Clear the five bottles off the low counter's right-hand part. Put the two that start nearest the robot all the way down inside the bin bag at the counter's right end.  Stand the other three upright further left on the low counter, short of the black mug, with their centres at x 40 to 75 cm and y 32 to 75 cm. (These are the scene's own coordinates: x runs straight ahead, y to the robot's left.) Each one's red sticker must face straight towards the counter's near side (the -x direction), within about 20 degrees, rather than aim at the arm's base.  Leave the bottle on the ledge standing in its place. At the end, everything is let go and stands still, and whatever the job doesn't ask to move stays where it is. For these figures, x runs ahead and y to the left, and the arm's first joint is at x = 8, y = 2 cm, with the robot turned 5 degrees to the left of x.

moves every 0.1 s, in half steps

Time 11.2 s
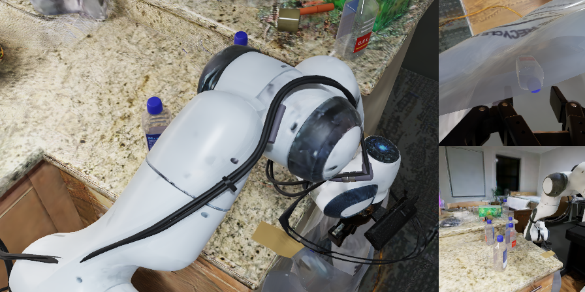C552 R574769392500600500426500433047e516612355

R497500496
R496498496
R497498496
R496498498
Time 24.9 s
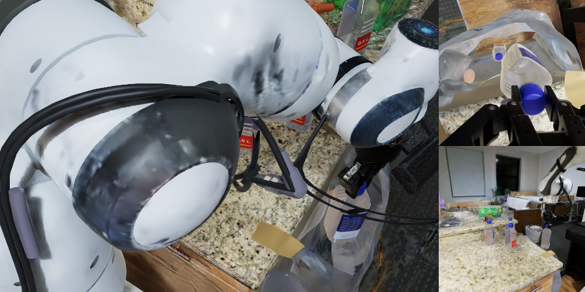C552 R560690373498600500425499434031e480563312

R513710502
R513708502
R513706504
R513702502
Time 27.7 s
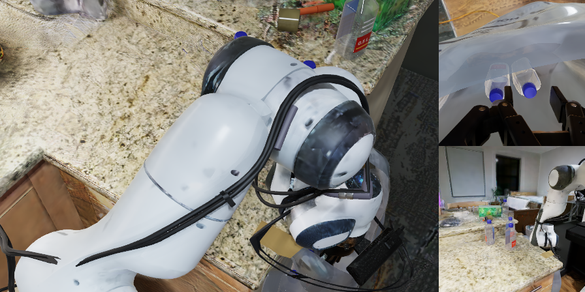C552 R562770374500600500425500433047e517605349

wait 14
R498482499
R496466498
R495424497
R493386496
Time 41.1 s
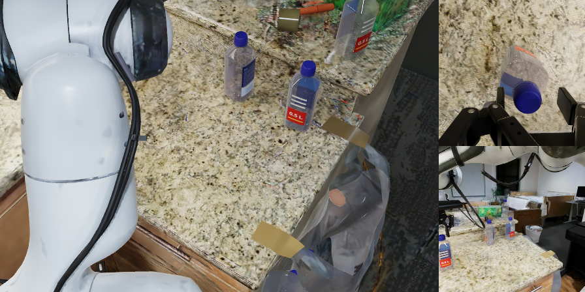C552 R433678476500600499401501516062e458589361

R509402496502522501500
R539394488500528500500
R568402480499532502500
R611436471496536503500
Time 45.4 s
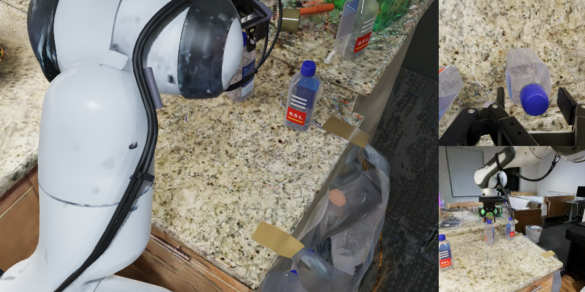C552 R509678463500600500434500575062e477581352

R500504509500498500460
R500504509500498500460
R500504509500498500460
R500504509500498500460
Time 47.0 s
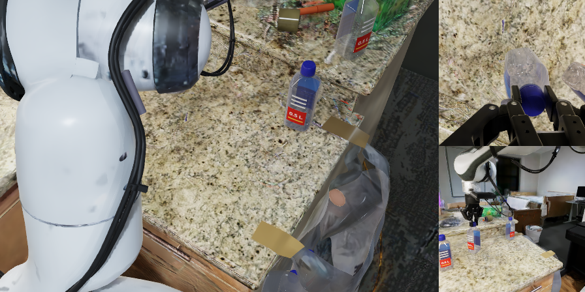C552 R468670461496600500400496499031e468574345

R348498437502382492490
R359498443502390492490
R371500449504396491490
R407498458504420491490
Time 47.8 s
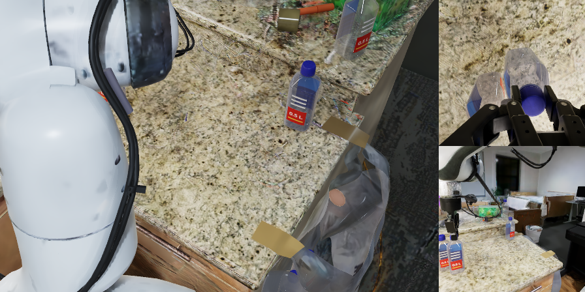C552 R436671452497600499428497431031e461572340

R519494489502494492490
R519494489502498492490
R517494488502498492490
R515494487503500495490
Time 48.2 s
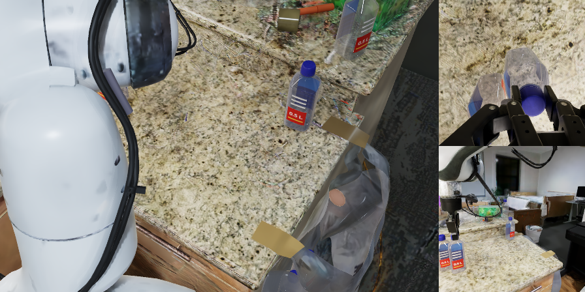C552 R437671452499600499429498429031e461571340

R512494490
R508496493
R504498497
hold
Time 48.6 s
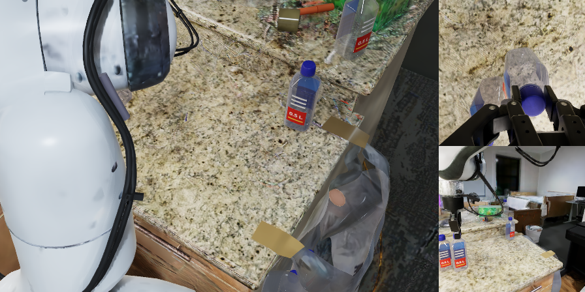C552 R439670451500600500429500429031e461570338

R498504504
R498504504
R498502504
R498502504
R498502504
R498502504
R498502504
R498502504
R498502504
R498502504
R498502504
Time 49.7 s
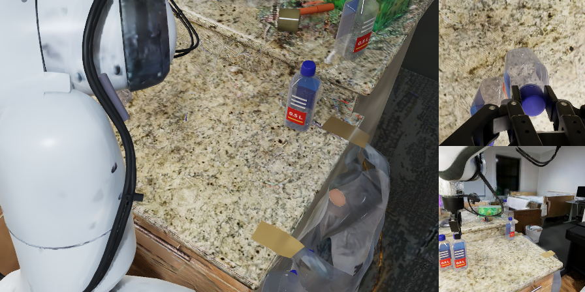C552 R439671451500600500429500430031e461570338

R498500504
hold
R498498504
R498498504
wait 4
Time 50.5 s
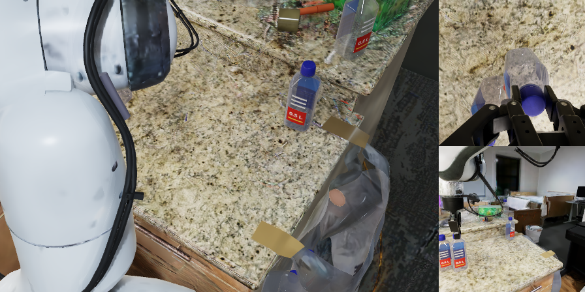C552 R438671451500600501429500430031e461570338

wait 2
R499510497
R499520497
R499532497
R499540497
R499540497
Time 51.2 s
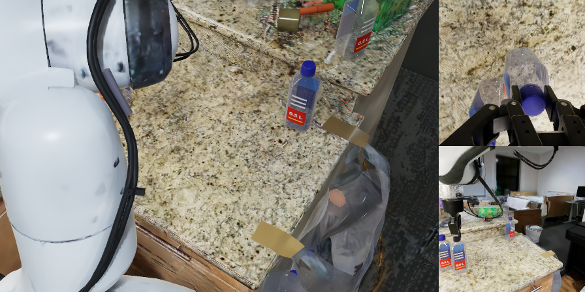C552 R438674452499600499429499430031e462571340

R500536496
R500524496
R503512495
R503506495502500496531
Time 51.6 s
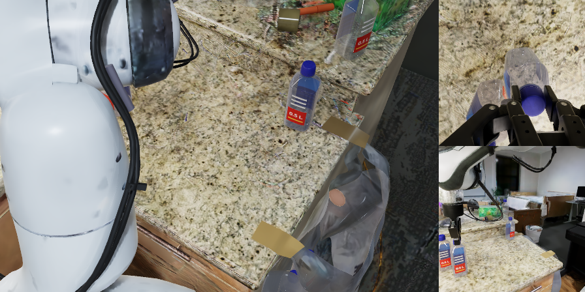C552 R438678452499600499429499430031e462572342

R503506495502500496531
R504506493502498496531
R504506493501498498523
R504490493501502498515
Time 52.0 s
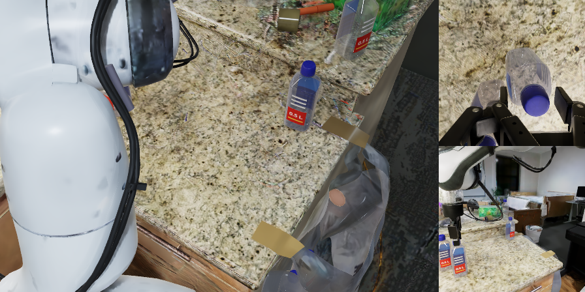C552 R438678452499600499429499430059e462572341

R504474493501504498506
R508438493501510498500
R512402490501516498500
R547396483499522497500
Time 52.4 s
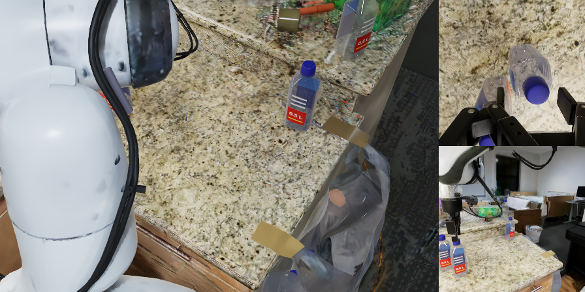C552 R438673453500600501426500432062e462572341

R578404474498526499500
R623438468497530501500
R653470463496530503500
R672492461496532504500
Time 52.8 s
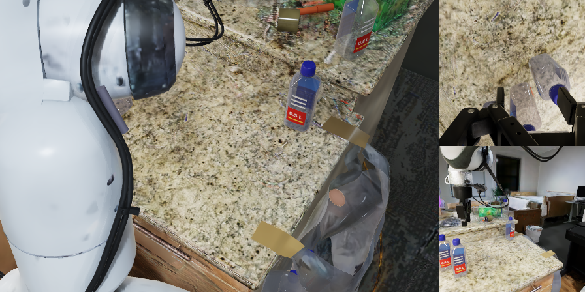C552 R457661453502600502416503445062e464569335

R674504455496530504500
R671506454496528504500
R666504454497526505500
R663502456499526506500
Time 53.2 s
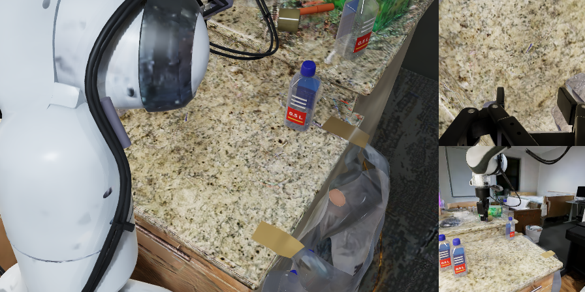C552 R485662450503600500408503461062e469568334

R662500458499526506500
R663500461499524506500
R662500467501524507500
R661502473501524507500
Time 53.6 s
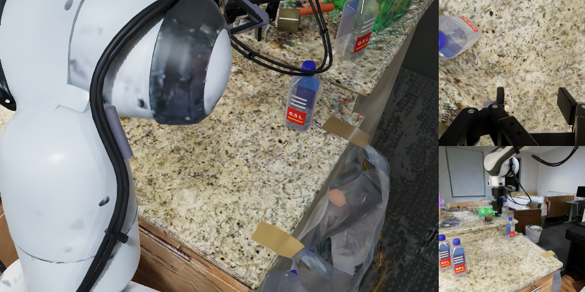C552 R512662444503600500403503476062e475569333

R664504481501524507500
R652506487499522506500
R640506489499520506500
R604504494499516506500
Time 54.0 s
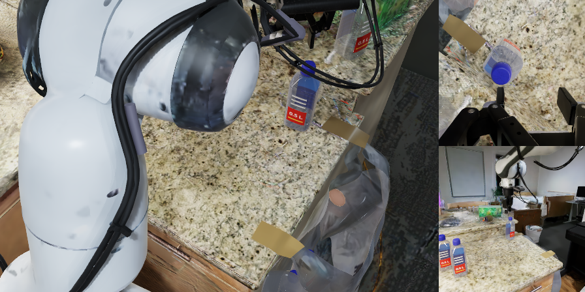C552 R537663441504600500401504490062e481571336

R572502498498510508500
R535500502498504508500
R510498503500500509500
R496498503501496507500
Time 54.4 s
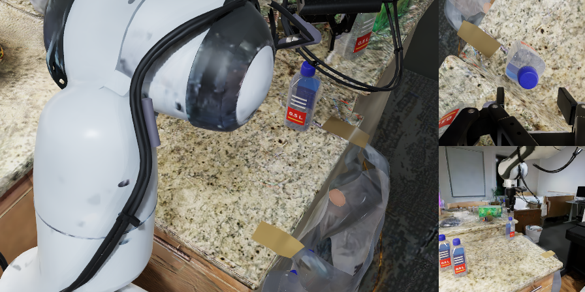C552 R545663442503600500400503494062e484574339

R492496498501496507500
R493496496499496506500
R493496496499496506500
R494498495499496506500
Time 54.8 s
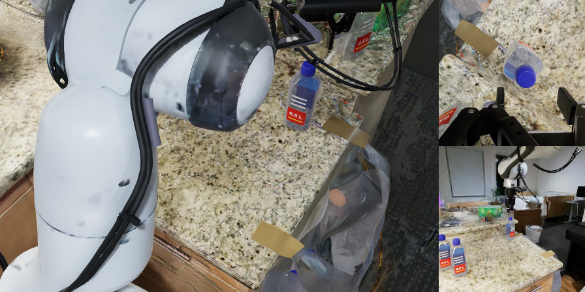C552 R544663442502600500400502494062e484574339

R497498496
hold
hold
hold
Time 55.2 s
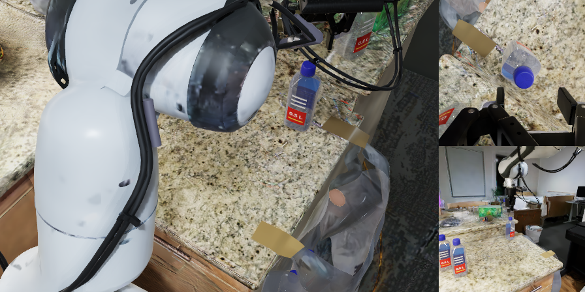C552 R543662441500600500400500492062e485574339

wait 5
R500514500
R500530500
R500560500
R502586501
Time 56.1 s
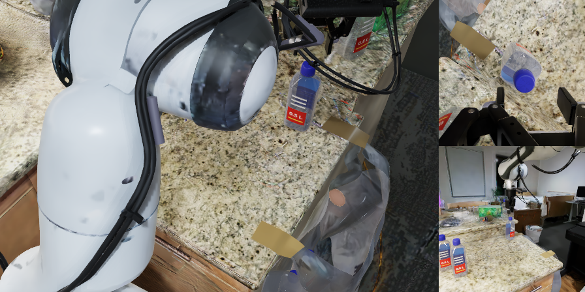C552 R544666441499600498400499492062e485575340

R501588503
R501580503
R499550502
R499524502506500496500
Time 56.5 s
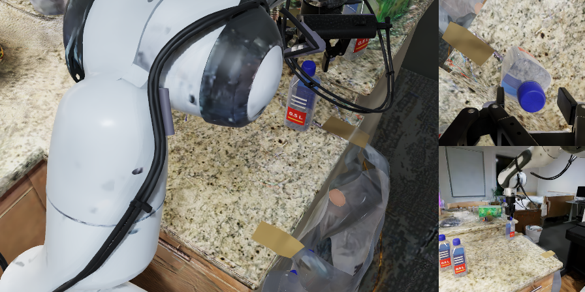C552 R544678441499600497400498492062e487577343

R497508501506500496460
R497502501506500496460
R496502498505500498460
R496502498505500498460
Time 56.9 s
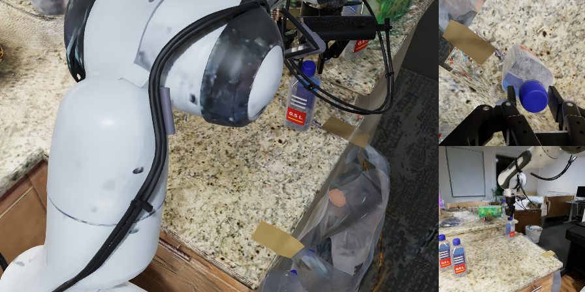C552 R544678442499600499400499493036e487577343

R496502496504500497460
R494498495503500499469
R494484495501500498470
R496468496500500500470
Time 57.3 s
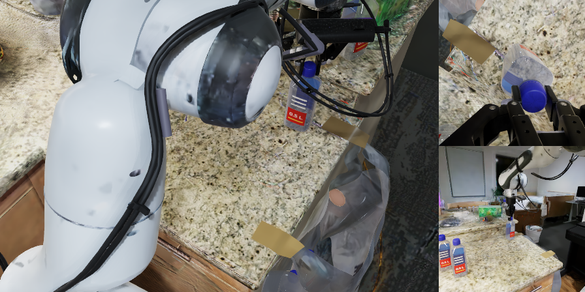C552 R544678441500600500400500493031e486576342

R478446496500500500470
R459430493
R410442484
R368460474496504500490
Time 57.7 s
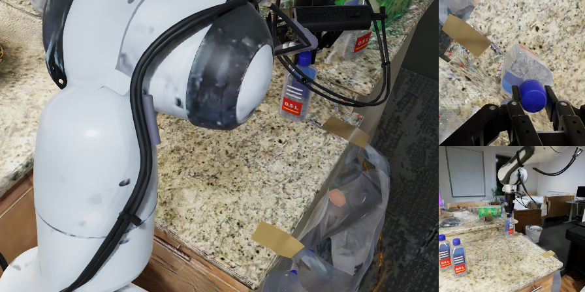C552 R538670442500600502400500491031e483573338

R331482467495508502490
R314494460494508499490
R315500459496510498490
R322500458497510496490
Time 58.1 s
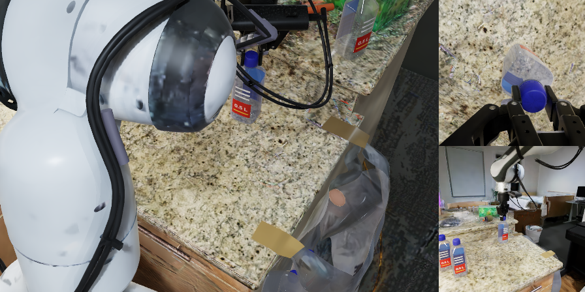C552 R513670439498600500400498492031e475568332

R329500457498510495490
R333498459499510493490
R335496462501510494490
R334496466501508494490
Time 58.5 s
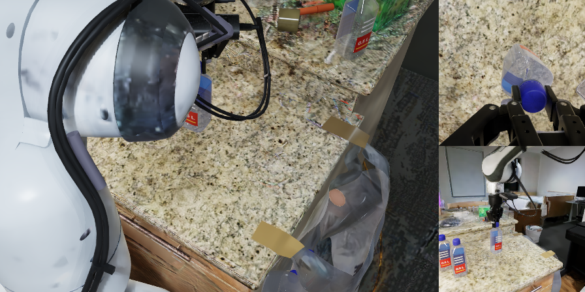C552 R482671433498600500400498495031e467564322

R335496467501508494490
R334498470501510494490
R345498474500510496490
R357496477500510496490
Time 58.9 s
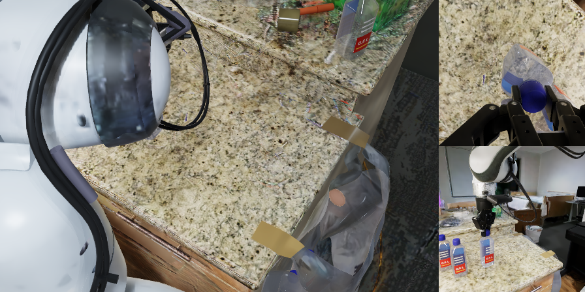C552 R455671428499600500400499497031e462562317

R394496487502508496490
R425494494502508496490
R464494500501508498490
R488494505501506498490
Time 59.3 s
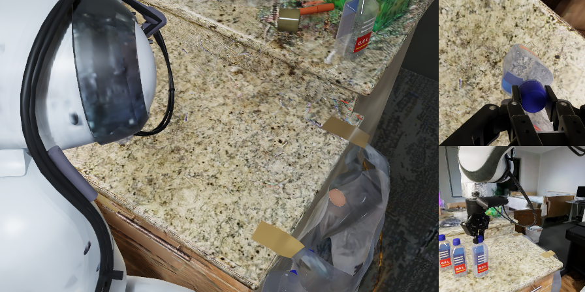C552 R443671426499600500400499498031e460562315

R500494509501506498490
R503494508501506498490
R503492508499506497490
R503492508
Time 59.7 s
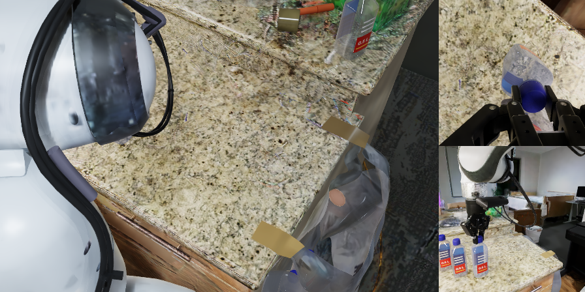C552 R443672426499600500400499499031e459562315

R503492508
R503492508
R501494507
R503496504
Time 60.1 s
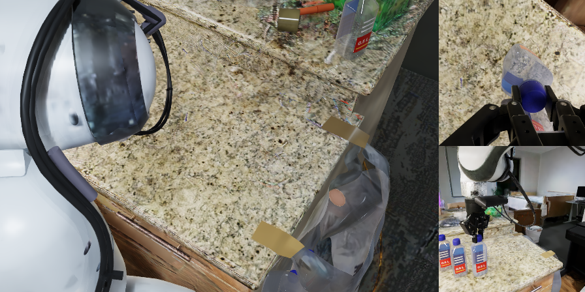C552 R443671427500600501400500501031e459562315

hold
hold
hold
R497504501
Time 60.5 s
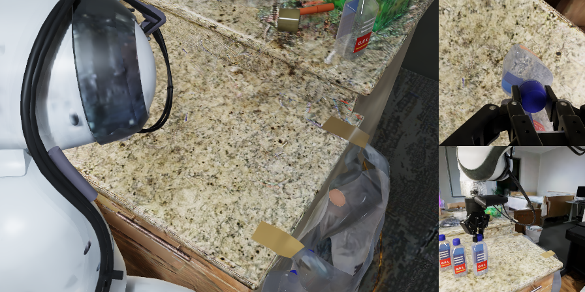C552 R444670427501600500400501501031e460562316

R497504501
R497504501
hold
hold
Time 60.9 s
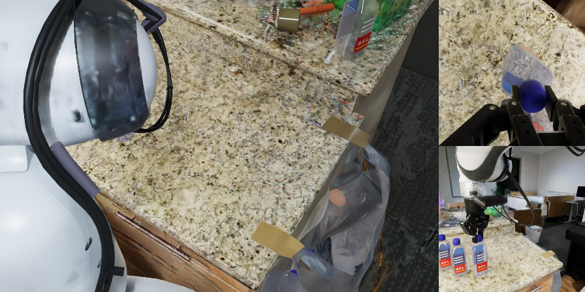C552 R443671427501600499400501501031e460562316

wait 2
R500508500
R500520500
R500532500
R502542501
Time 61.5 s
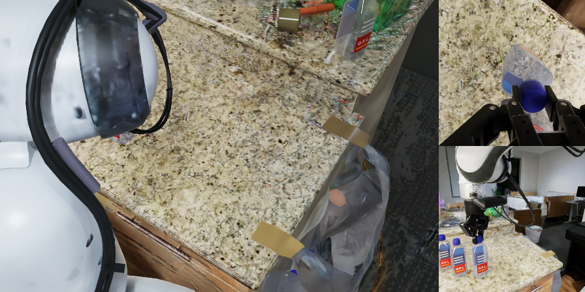C552 R443672427501600499400501501031e460562317

R501542503
R501538503
R501528503506500501490
R501516503506500501490
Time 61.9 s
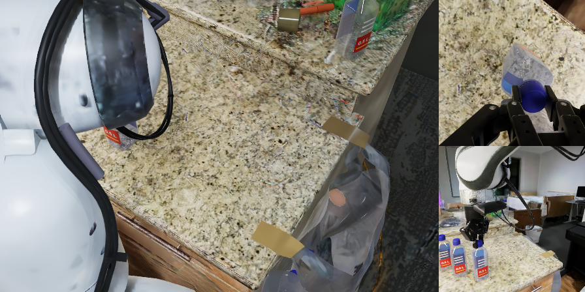C552 R443677427501600497400501501031e460563320

R501510503506500501532
R501508503506500501532
R501508503506500501532
R502508501506500501524
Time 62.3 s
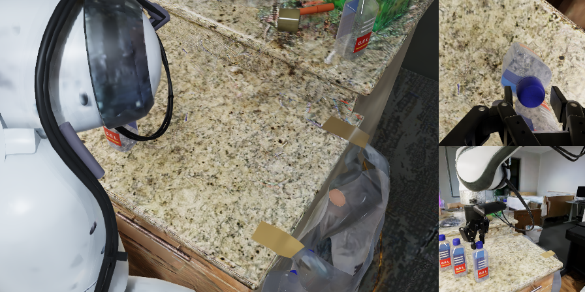C552 R443678427500600498400500501051e460563320

R501494498504500500515
R502478496504500500506
R502438496
R500404496
